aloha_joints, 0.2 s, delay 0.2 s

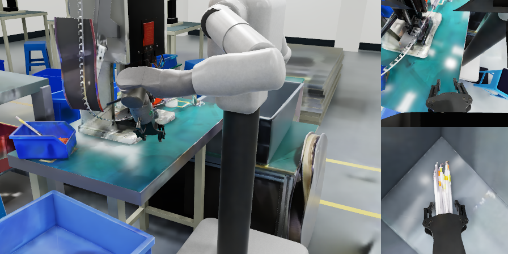R joints -9 42 -8 -30 -2 -25 45, 184 -506 23, 32 32 -89, 71 -70 0, 69. L joints 74 46 -52 -124 -18 3 -70, 172 315 347, 20 -61 -77, -95 -32 1, 43. Camera -394 1215 818, 40 -83 -38, -90 -44 1
[1.290, 0.801, -0.916, -2.166, -0.309, 0.049, -1.223, 0.59, -0.153, 0.732, -0.135, -0.523, -0.042, -0.434, 0.790, 0.96]

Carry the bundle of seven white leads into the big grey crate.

[1.290, 0.801, -0.916, -2.166, -0.309, 0.049, -1.223, 0.60, -0.159, 0.732, -0.134, -0.530, -0.041, -0.433, 0.788, 1.00]
